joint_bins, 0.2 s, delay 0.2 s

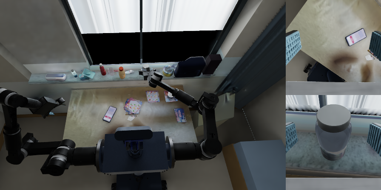R joints -3 80 -60 39 52 64, 756 -112 304, 84 7 -54, 8 -100 0, 83. L joints -57 0 -107 76 -126 117, 301 485 499, 32 -1 -95, 61 -76 21, 84. Camera -133 -28 1413, 49 -3 -87, -5 -100 1

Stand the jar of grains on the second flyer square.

122 142 155 128 116 122 255 128 128 128 128 128 128 255
